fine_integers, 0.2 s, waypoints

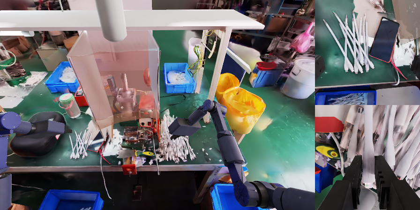R 580 -98 95, 1 48 -87, 25 -85 -47, 11. L 547 459 202, 50 -21 -84, 0 -97 24, 82. Base. Camera 87 0 793, 74 -2 -67, -2 -100 0
58013,-9800,9484,-26188,-3327,-1050,1112,54689,45876,20164,28040,995,7500,8200,0,0,0

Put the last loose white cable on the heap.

58015,-9805,9073,-26175,-3318,-1056,0,54698,45864,20158,28043,1002,7506,8200,-1,-4,-3
